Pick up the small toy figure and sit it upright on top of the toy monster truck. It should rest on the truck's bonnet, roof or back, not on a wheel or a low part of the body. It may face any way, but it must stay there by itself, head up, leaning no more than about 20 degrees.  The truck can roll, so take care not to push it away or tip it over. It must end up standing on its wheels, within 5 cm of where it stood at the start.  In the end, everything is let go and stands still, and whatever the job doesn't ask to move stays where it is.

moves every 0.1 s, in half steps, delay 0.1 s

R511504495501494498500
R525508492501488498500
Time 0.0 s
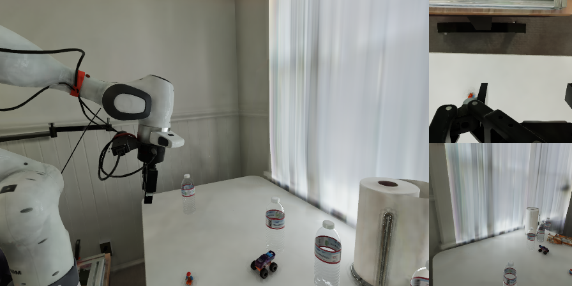C511 R444567399478598499465493593088e358473342

R542524485503476495500
R559538479504468493500
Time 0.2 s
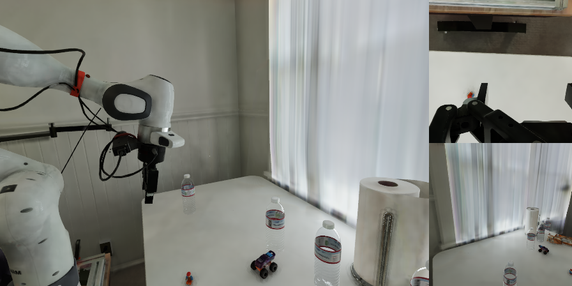C511 R445567399479598499462493592088e358472342

R566558477504460493500
R570570474504456491500
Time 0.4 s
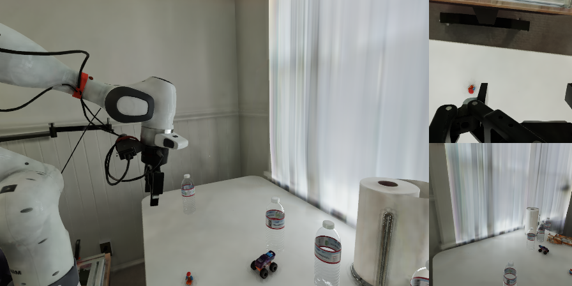C511 R449570398481598498455493589088e361471343

R551556481502466493500
R549560483504464493500
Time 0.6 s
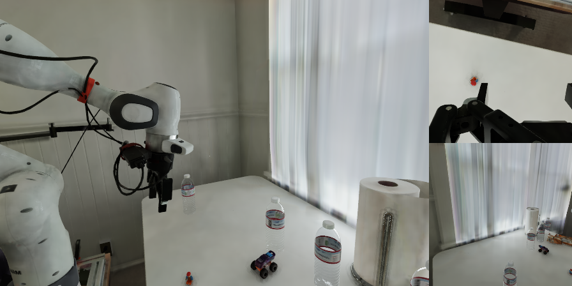C511 R454576396483599497444493583088e365469344

R552564485504460493500
R542550487504468493500
